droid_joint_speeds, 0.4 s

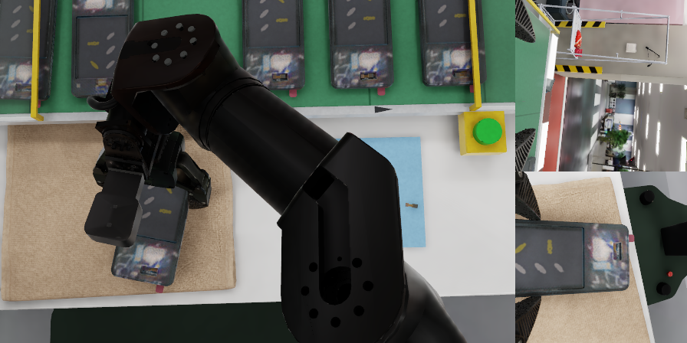R joints -85 -15 118 -60 -9 -38 65, 396 -44 37, -33 8 -94, 22 98 1, 86. L joints 21 19 8 -112 25 -2 5, 497 362 165, 100 9 -4, 9 -99 8, 95. Camera 341 -201 840, 12 2 -99, -2 -100 -3

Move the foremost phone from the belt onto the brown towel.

[0.14, 0.19, -0.08, 0.38, 0.23, -0.41, 0.03, 0.26, 0.00, 0.00, 0.00, 0.00, 0.00, 0.00, 0.00, 0.00]
